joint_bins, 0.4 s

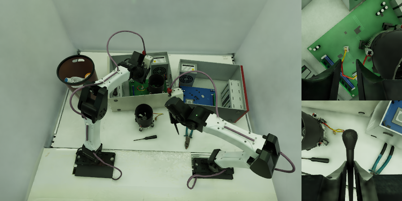R joints 57 71 59 -43 23 31, 203 -79 177, 61 24 -76, 34 -94 -2, 12. L joints -24 116 93 -32 3 2, 454 95 109, 51 -28 -82, -46 -89 3, 25. Camera -170 11 990, 48 3 -88, 6 -100 0

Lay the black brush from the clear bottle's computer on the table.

136 136 100 157 131 134 0 128 131 119 140 128 129 74
